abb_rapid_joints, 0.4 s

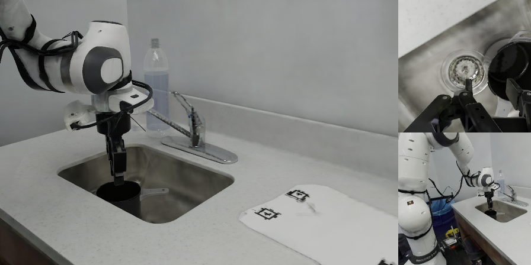R joints 4 18 11 -124 -3 144 50, 545 160 153, 0 4 -100, 54 84 4, 46. Camera 41 -448 530, 76 56 -33, 59 -81 0
MoveAbsJ [4.4,17.9,11.2,-124.4,-3.2,143.7,50.3], vmax, fine, tool0;
g_MoveTo 46.5;

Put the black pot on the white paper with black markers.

MoveAbsJ [6.0,21.4,9.9,-122.1,-5.1,145.4,54.0], vmax, fine, tool0;
g_MoveTo 47.0;
